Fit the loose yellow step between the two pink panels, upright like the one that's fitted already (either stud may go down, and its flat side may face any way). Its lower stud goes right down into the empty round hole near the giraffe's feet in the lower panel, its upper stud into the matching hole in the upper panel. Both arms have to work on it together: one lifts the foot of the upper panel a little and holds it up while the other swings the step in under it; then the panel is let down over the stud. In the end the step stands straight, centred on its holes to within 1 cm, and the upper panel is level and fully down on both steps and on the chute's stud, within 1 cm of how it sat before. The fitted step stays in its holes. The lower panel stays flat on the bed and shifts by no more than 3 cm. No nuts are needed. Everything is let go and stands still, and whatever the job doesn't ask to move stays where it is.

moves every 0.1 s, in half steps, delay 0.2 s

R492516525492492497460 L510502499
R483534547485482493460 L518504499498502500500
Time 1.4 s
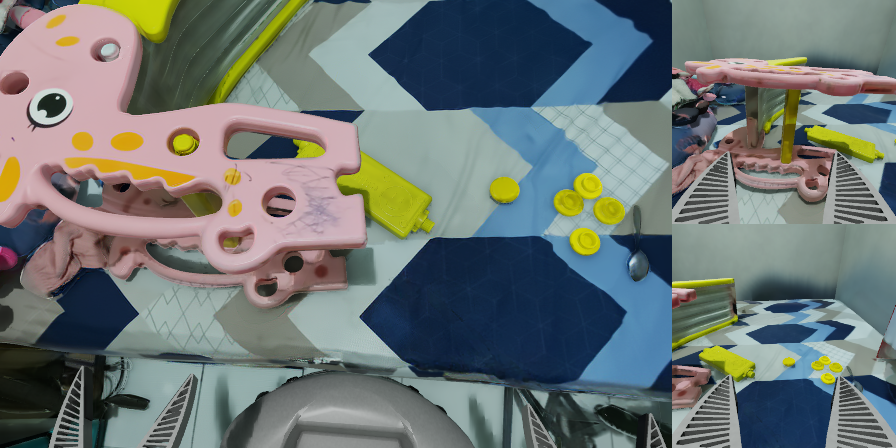C574 R567628236507537592600500492119e540582077 L439628245505537593600497495118e428577082

R480526558487480493460 L518506497
R480524562487480493471 L520506497
R478528564485480493480 L522506498500502502500
R480524562487480493500 L520506497
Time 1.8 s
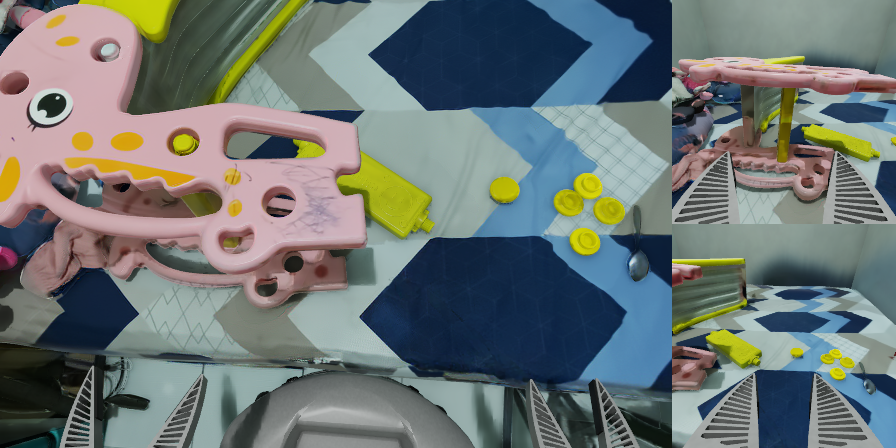C574 R564637244498548587600496504049e549597087 L443629245506537593600497495118e427577082

R482524561487480491500 L520506497498504500500
R482530563485480491500 L520506497
R482526561487480493500 L520504499
R484524561487480491500 L520504499498502502500
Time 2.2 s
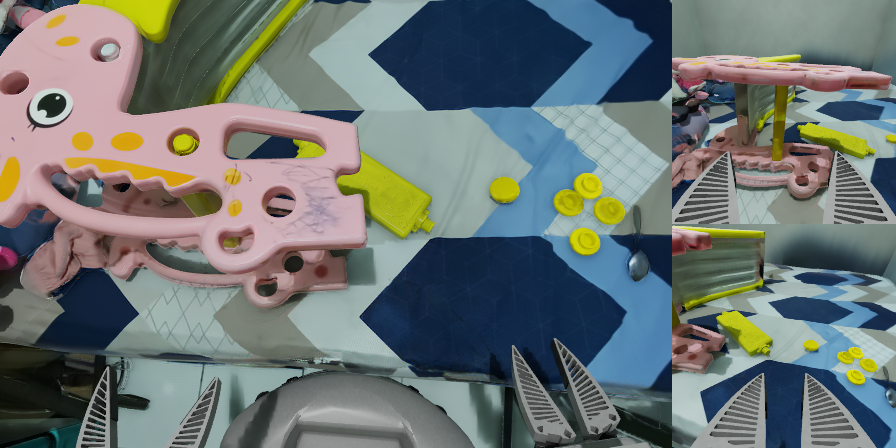C574 R559646257488560579597492521044e565616111 L448630244508538592600497492118e426578083

R480530564485478491500 L522506498e486506505
R484526561487480491500 L520504501500502502500
R488526561487482491500 L520504499500504502500
R486530561483480491500 L522504498
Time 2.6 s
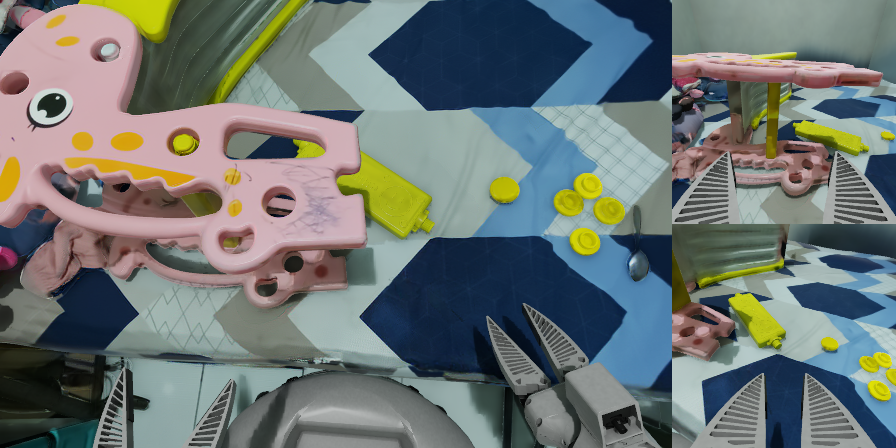C574 R555654267481569570593490536044e578621135 L452631244509539592600498491118e425579083

R492526561485482491500e566478614 L520504499500502500500
R496524562487482491500 L518504501498502500500
R499528566485482489500 L520504501498502502500
R496520564487484491500 L520502501
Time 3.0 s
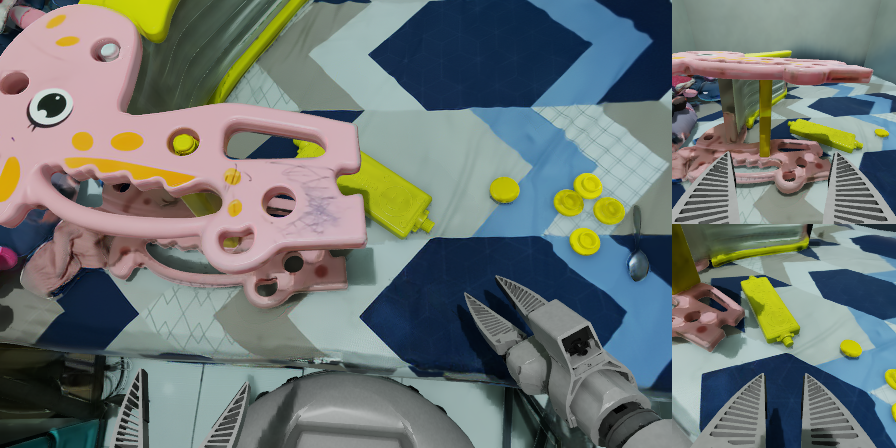C574 R551661276475577559587491548044e588618154 L456632243510540591599498490118e424580084

R497514570489484491500 L520504499500504500500
R491522569487480491500 L520506499
R497514570489482493500e521442603 L520504499
R499510576489484493500e509438604 L520504499498502502500
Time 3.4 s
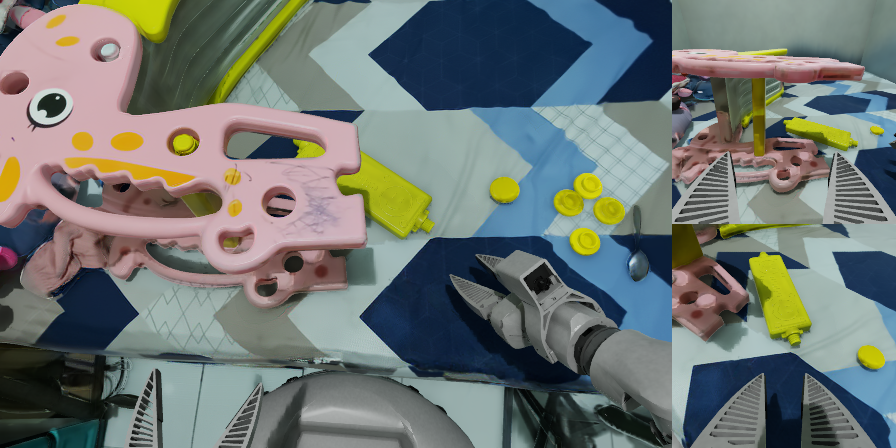C574 R547671285473585545578493562044e593610174 L460633243512540591599498488118e424581085

R495512575489484493500 L520506499
R495502577491484493500 L518504501
R494492555496490496500 L510502501500502500500
R493490547498494498500 L508504499
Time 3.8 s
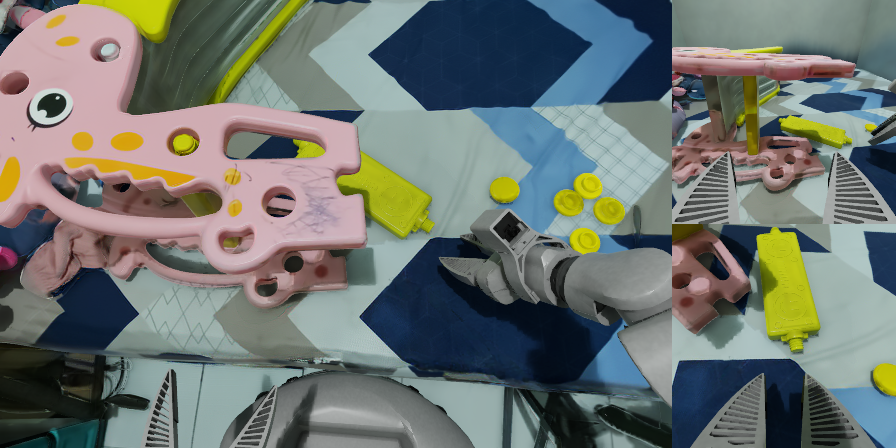C574 R545677297473591531569496572044e592600193 L464634243512541590599499487118e424583086

R490508533494492496500 L510504499e510502499
R488506533496490496500 L512502499e512504499
R490500533498492498500 L508500501500502500500
R492502525498494498500 L506500502
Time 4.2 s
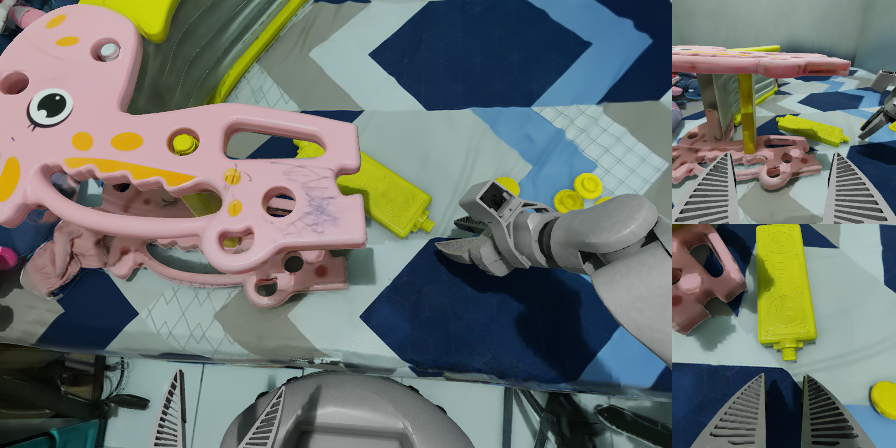C574 R544679302474593526566497575044e588596202 L466635243513541590599499486118e425583086

R491500521498494498500 L504500500
R491500515 L504500500
R493500515498496500500 L504502500
R495504510 L504502500
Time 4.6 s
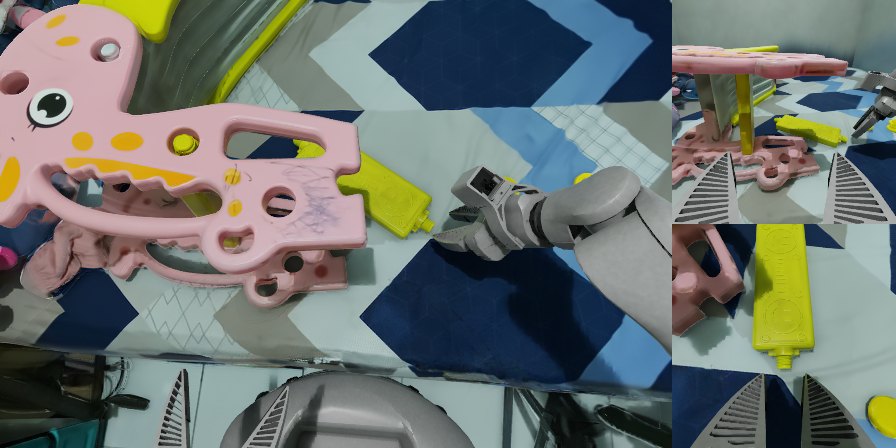C574 R543680305474593524563498578044e584593207 L467634243514541590599499485118e425584086

R495502514498496498500
R495504510 L502500502
R493498509
R496498502
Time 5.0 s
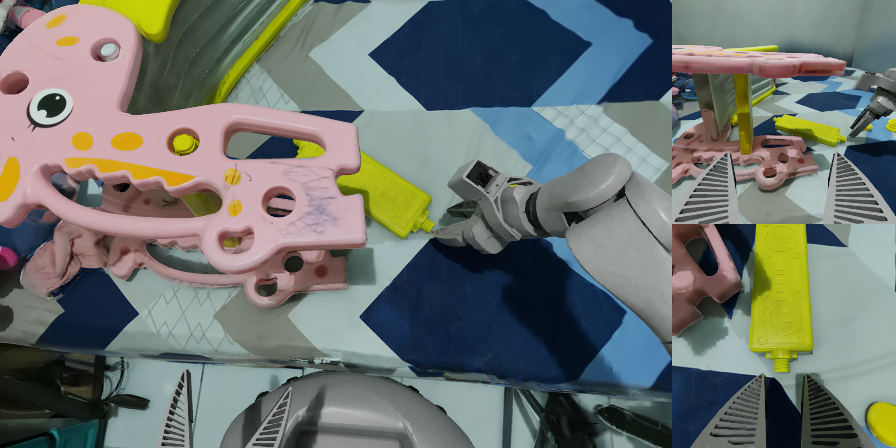C574 R542682307474594521561499579044e581592209 L467634243514541590599499485118e425584086

hold
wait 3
R492520505
R486536507
R484540505
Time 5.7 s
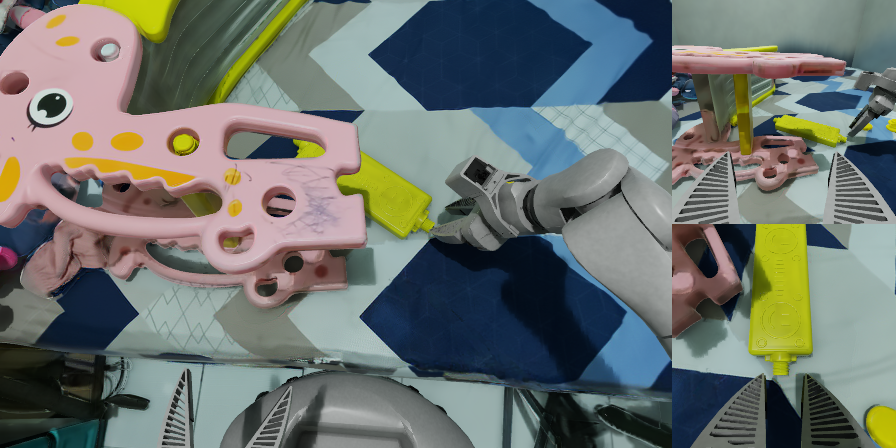C574 R541683308474594521561499579044e579592210 L467635243514541590599499485118e425584086

R490526501
R492522499
R494522500
R494524500
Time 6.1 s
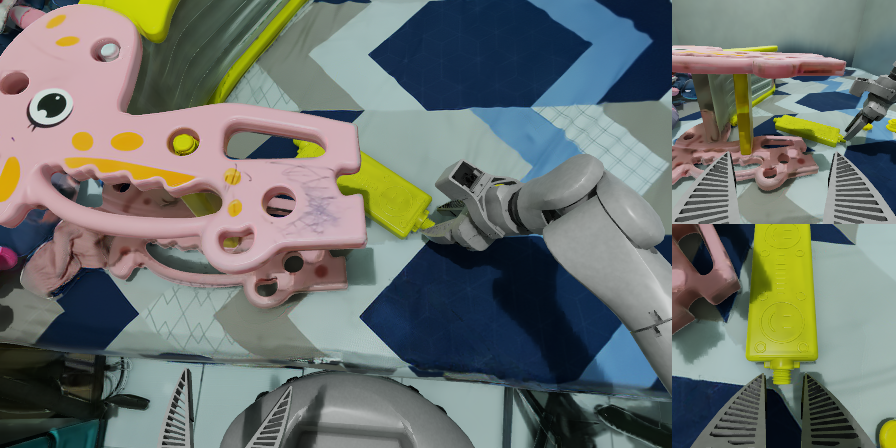C574 R539688309474594521561499579044e575593211 L467635243514541590599499485118e425584086

R496520502
R496516500
R496514500
R498516500
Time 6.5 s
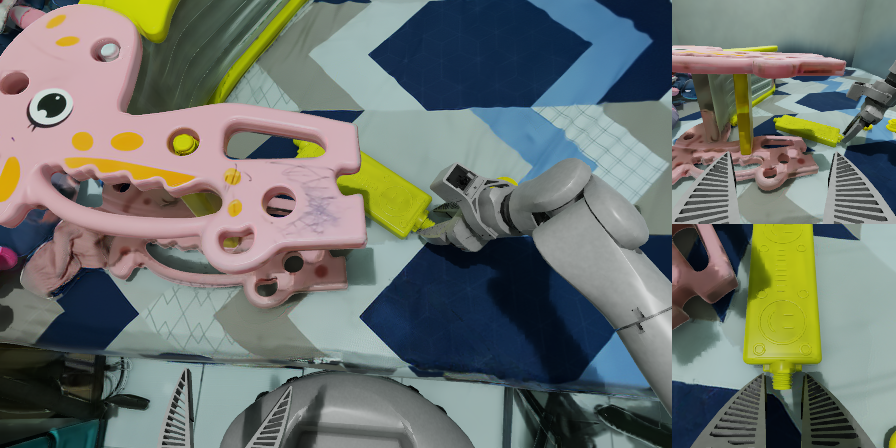C574 R538691309474594521561499579044e573593211 L467635243514541590599499485118e425584086

R498516500
R498514500
R498510500
R500506498
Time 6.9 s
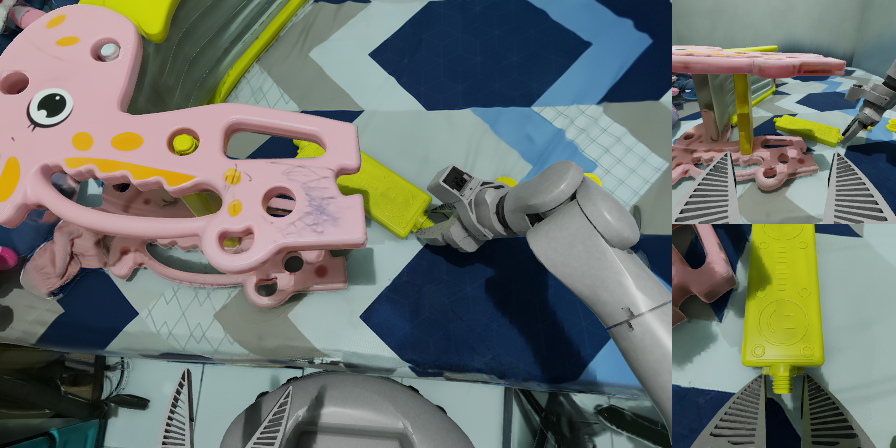C574 R537693310474594521561499579044e571594212 L467635243514541590599499485118e425584086

R502504498
R502504498
R504504500
R504504500
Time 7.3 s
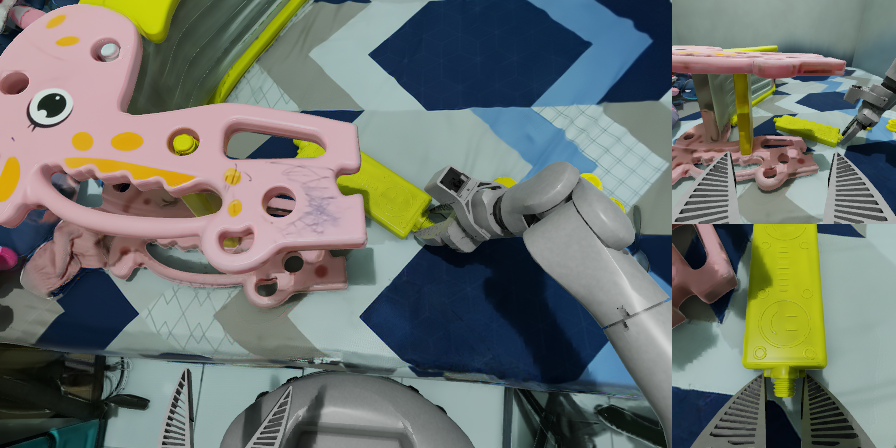C574 R537693309473594521561499580044e571594212 L467635243514541590599499485118e425584086

R502504498
R500502498
R502502500
R502500502
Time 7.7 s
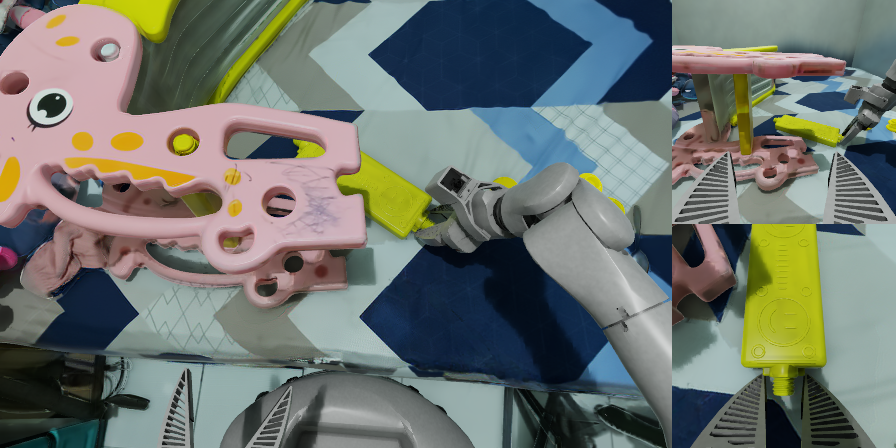C574 R537694309474594521561499579044e570594211 L467635243514541590599499485118e425584086

hold
hold
hold
hold
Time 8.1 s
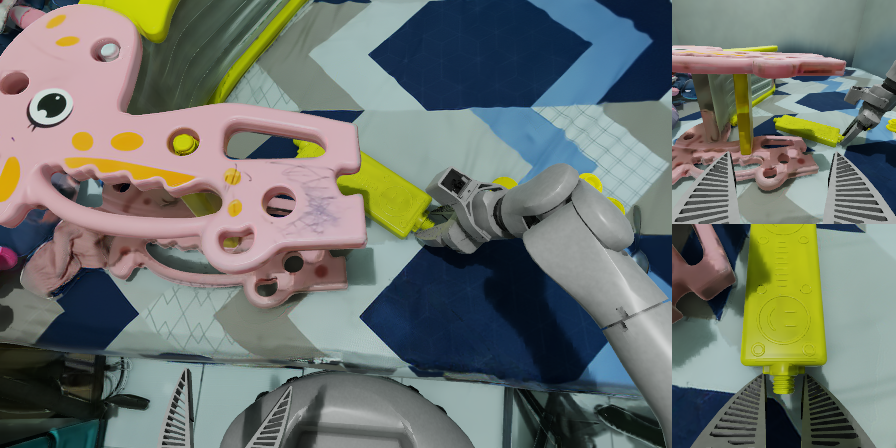C574 R538694309474594521561499579044e570594211 L467635243514541590599499485118e425584086

R500498500500498500460
R500500500500498500460
R500500500500500500476
R500500498500500500477
R500500498498500500477
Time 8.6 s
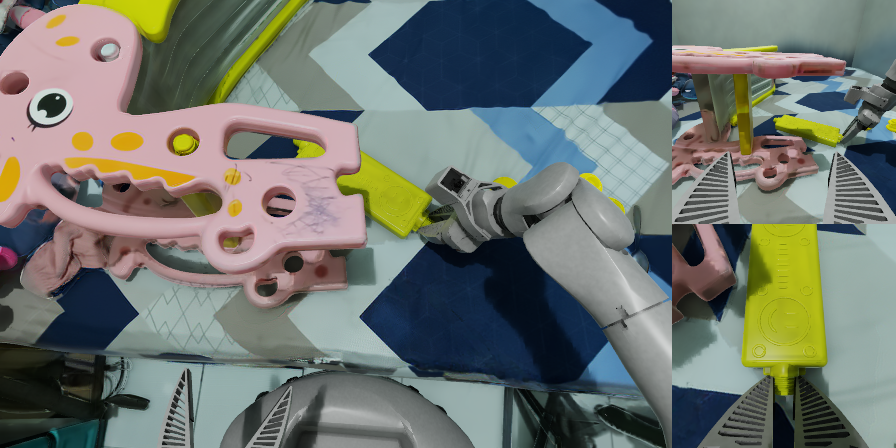C574 R537694309474594521561499580023e570594212 L467635243514541590599499485118e425584086

R504502500498500500477
hold
hold
hold
